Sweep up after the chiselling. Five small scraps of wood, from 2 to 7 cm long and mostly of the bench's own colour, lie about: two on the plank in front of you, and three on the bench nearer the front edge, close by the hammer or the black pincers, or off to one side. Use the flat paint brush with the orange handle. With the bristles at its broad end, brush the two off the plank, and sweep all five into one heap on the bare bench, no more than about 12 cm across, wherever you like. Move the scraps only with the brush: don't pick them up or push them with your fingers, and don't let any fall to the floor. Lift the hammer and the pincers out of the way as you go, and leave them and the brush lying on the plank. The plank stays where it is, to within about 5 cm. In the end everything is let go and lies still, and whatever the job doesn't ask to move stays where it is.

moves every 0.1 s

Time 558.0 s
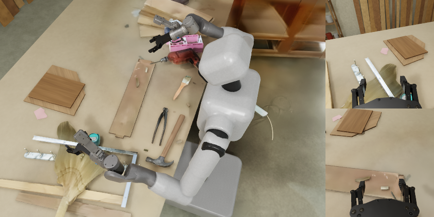C558 R481747509418557503504502600073e611735508 L402749367421525556558498582072e522768314

R497503490501497498500 L507500502498503499500
R495507480503493497500 L513501504496506498500
R493510472504490495500e495463518 L519501505493508498500
R492511466504488494500e491451522 L522502506492510497500
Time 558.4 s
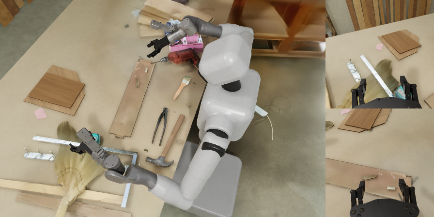C558 R479750500421561496494499600073e608728512 L407749368427531561565502576072e522766309

R493512470506488494500 L522501507492510497500
R494512469506487494500 L526501507491511497500
R494510468507485493500 L531502509490514497500
R494503480504490496500e481503504 L520502505493509498500
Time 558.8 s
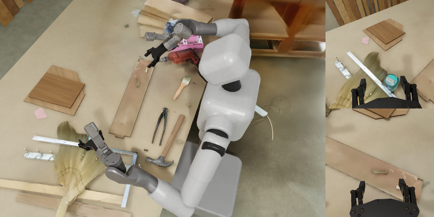C558 R477755487429569487475492596073e601720516 L418749371439542568576507564072e521759300

R499496490503489498500e492489504 L520502505492508497500
R507498498506485496500 L529503509490512496500
R510498500508483495500 L533500509489515497500e493467471
R511498500507483495500 L533501508488515496500e492464473
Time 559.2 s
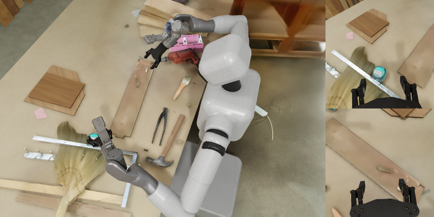C558 R480755484437574477453487587073e599716518 L429750375455554571587510549072e519750292

R511497501507484496500 L532503507487515496500
R510497501507484496500 L533502509488515496500
R510497500507483496500 L533501509489515496500
R510497499507483496500 L533501509489515497500
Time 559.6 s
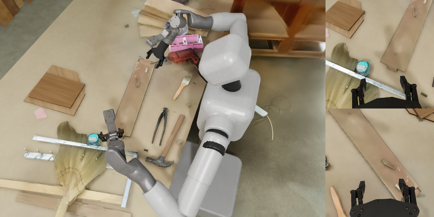C558 R485755484449581471432482571073e596714519 L443752378474568568596510527072e515737285

R510497499507483495500 L532501508488514497500e486464491
R510497499507483495500 L532501508488514496500e484465495
R509496499506483496500 L532500507488515496500
R510497499506483496500 L531500508489515497500
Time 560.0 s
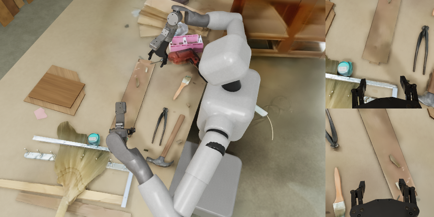C558 R490754484463587468415482550073e591713519 L457753381492580559600506505072e509726284

R505498500504490498500 L519498506494509499500
R504498499504491498500e494488502 L516499506495507499500e490485503
R508500499505488496500e494477503 L518501505493508498500e488483504
R507497502505490497500 L518500504493508498500
